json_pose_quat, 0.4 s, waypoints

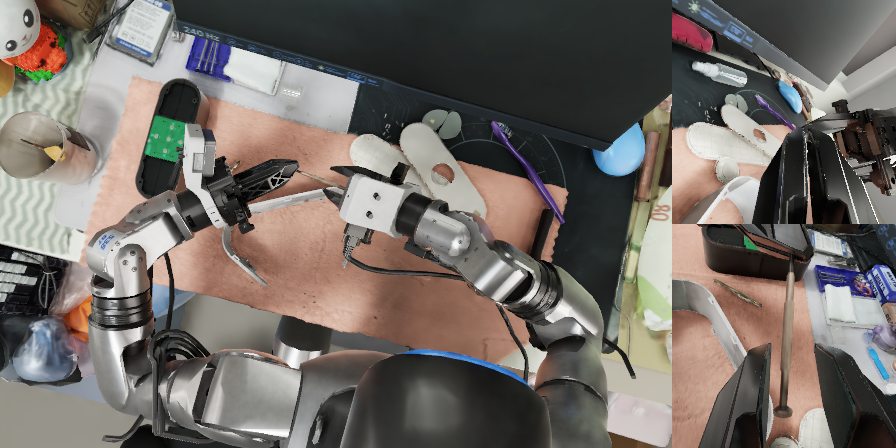R 227 113 153, 21 86 -47, 97 -11 22, 24. L 227 167 180, 62 -78 -7, -46 -44 77, 2. Camera 142 92 765, 6 1 -100, 23 -97 0
{"right": {"position": [0.227, 0.113, 0.153], "rotation": [0.264, -0.602, -0.611, -0.442], "gripper": 0.024}, "left": {"position": [0.227, 0.167, 0.180], "rotation": [0.530, 0.732, -0.004, 0.428], "gripper": 0.002}}

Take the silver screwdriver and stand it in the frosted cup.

{"right": {"position": [0.225, 0.089, 0.153], "rotation": [0.256, -0.624, -0.600, -0.431], "gripper": 0.032}, "left": {"position": [0.227, 0.200, 0.190], "rotation": [0.499, 0.747, 0.012, 0.440], "gripper": 0.000}}
